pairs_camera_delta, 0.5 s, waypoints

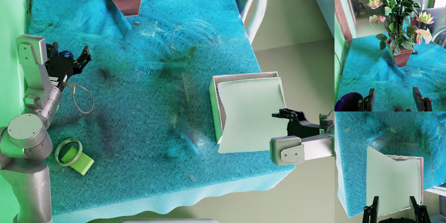R 261 42 687, -38 -7 92, -7 -99 -11, 59. L -238 -153 718, 12 -78 61, 99 13 -4, 70. Camera 860, 0 -39 -92

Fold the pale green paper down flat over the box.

done
